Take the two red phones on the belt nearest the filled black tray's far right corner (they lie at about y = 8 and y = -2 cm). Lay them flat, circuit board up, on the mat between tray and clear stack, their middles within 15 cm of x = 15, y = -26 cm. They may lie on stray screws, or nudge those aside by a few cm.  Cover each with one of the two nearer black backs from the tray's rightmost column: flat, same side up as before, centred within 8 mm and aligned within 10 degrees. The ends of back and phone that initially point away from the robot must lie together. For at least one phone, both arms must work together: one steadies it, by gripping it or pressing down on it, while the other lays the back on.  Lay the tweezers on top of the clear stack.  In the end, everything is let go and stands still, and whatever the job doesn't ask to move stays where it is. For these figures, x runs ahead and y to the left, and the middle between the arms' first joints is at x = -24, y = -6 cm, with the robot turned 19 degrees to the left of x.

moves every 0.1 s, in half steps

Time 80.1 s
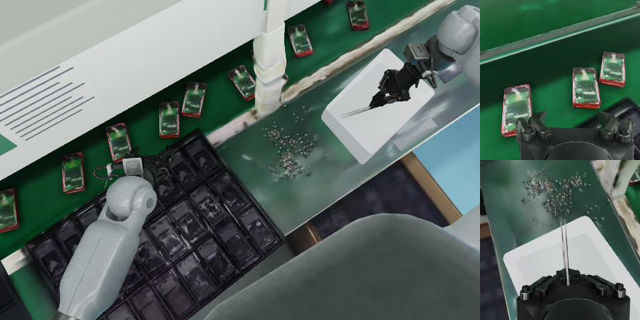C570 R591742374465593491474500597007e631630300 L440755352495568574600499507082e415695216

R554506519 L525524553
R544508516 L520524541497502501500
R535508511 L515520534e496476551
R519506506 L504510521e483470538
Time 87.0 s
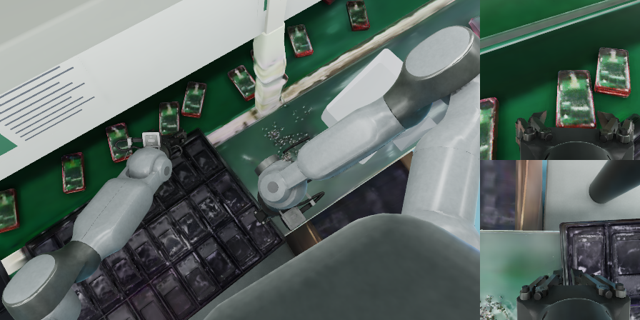C570 R521766302500600499418499443016e586631333 L445772371497570571600500504082e417678247

R492506491 L504506500
R492506493 L503506499
R492506493 L503506499
R492506493 L503506499
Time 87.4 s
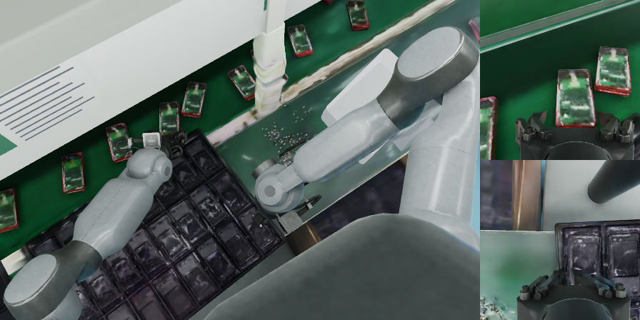C570 R520767301499600499418499443016e584632334 L445773371497570571600500504082e417679247

R494504494 L504506500
L504504500
L504502500
hold
Le503508495
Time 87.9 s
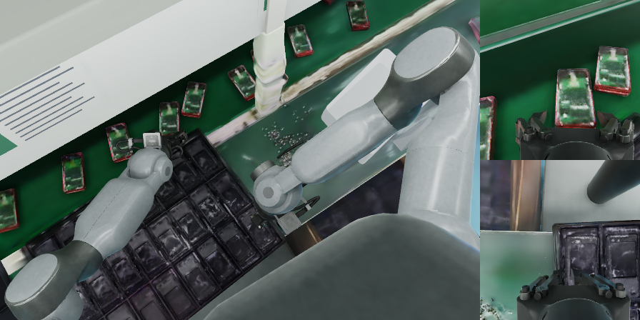C570 R519767300499600499418499442016e583632334 L445773371497570572600500504082e418679247

Le503508495
hold
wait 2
R499502502
R496504502
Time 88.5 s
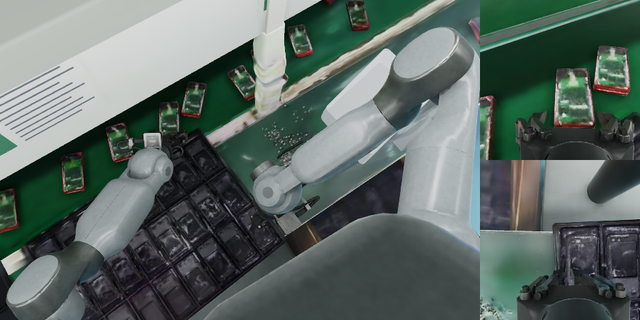C570 R519767300500600499418499442016e583633335 L446773371497570571600500504082e418680247

R495506501
R493506500500502500500
R494506499
R497506501
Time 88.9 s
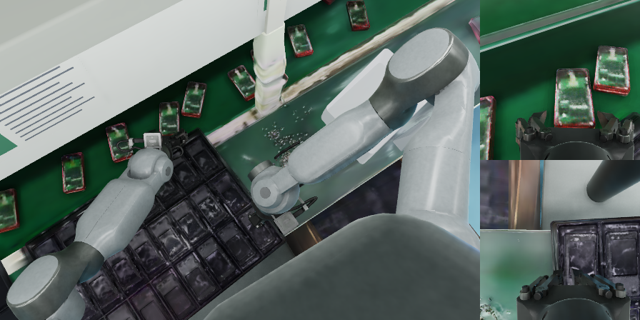C570 R518768301500600499418500443016e581633335 L446773371497570571600500504082e418680247

R500508500
R498508499
R498506499
R498506499
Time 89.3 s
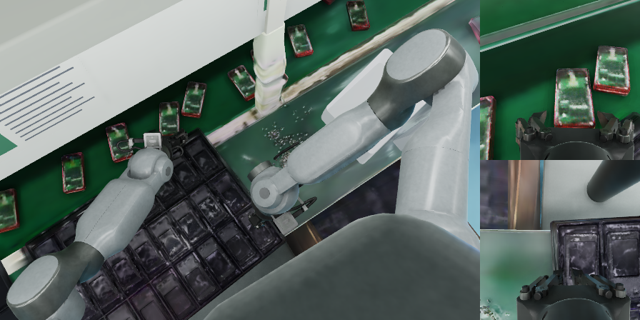C570 R518770301500600499418500443016e581634335 L446773371497570571600500504082e418680247

R498506499
R500506500
R500506500
R500506500
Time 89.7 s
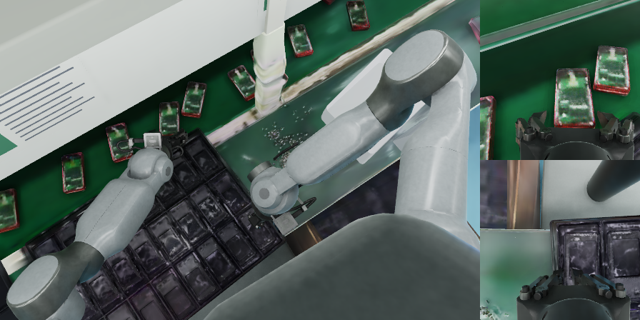C570 R518770301500600499418499443016e581634335 L446773371497570571600500504082e418680247

R500500500
hold
hold
hold
R500498500
R503496499
R503496499
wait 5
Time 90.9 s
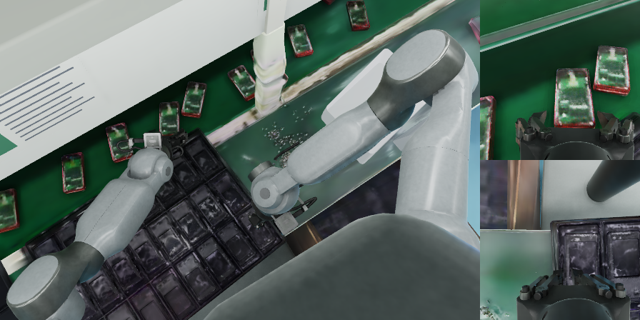C570 R518770301500600499418499443016e581634335 L446773371497570571600500504082e418680247

R500500500500500500485 L500500500500500500460
R499500502500500500485 L500500500500500500460
R499500502500500500493 L500500500500500500460
R500500500500500500493 L498500499500500500460
